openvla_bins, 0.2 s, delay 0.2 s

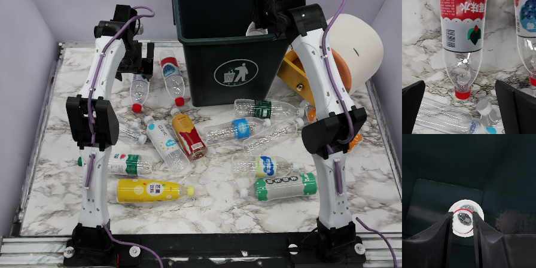R 163 -330 940, -23 -49 84, 96 -26 10, 24. L -213 -187 1086, 2 12 99, 100 1 -2, 87. Camera 974, 0 -48 -87

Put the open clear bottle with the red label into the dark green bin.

129 128 133 126 129 130 25 128 128 128 128 128 128 248
